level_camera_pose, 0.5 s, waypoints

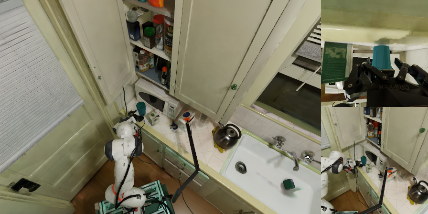R -197 1320 875, 49 39 78, -85 0 53, 89. Camera 1372, 0 81 58, 100 0 0
R451830469549539578415500553089

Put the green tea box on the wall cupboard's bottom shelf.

R463822438572543554441500580089
